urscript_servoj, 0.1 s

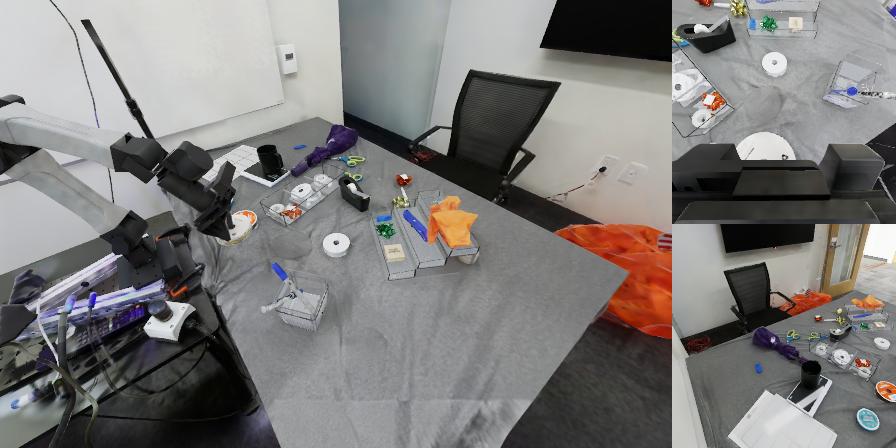R joints -33 68 44 -33 -2 -4, 222 -141 143, 48 -26 -84, -47 -88 1, 39. Camera 192 -728 610, 39 62 -67, 81 -58 -6
servoj([-0.5772, 1.1785, 0.7595, -0.5751, -0.0396, -0.0736])
rq_move(119)

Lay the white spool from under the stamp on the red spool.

servoj([-0.5346, 1.0345, 0.6996, -0.6581, -0.0497, -0.0891])
rq_move(132)
